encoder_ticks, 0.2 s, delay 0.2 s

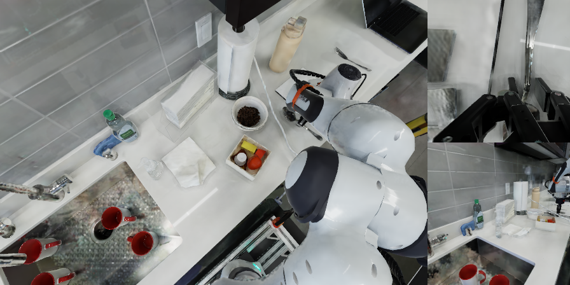R joints -67 43 4 -96 -3 138 -75, 300 -607 13, 1 1 -100, -20 98 1, 28. Camera 229 -60 849, 26 -21 -94, -61 -79 0
1285,2536,2089,958,2015,3619,1199,28

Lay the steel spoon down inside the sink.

1288,2531,2085,947,2010,3630,1203,0
